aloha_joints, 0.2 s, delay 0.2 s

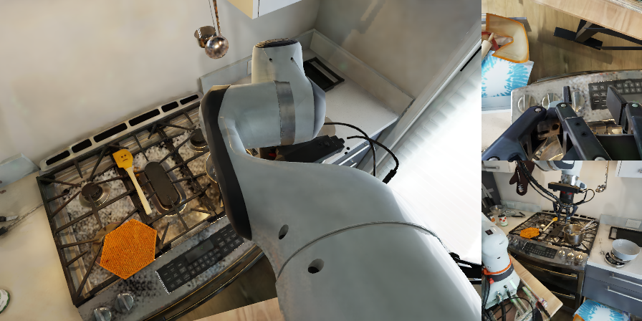R joints 0 -21 -12 -132 -9 95 -28, 348 -113 334, -30 -4 -95, -30 95 5, 42. Camera 99 36 903, 53 -12 -84, -22 -97 0
[-0.005, -0.375, -0.214, -2.307, -0.156, 1.666, -0.482, 0.47]

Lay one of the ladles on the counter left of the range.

[0.065, -0.174, -0.166, -2.181, -0.309, 1.733, -0.702, 0.47]
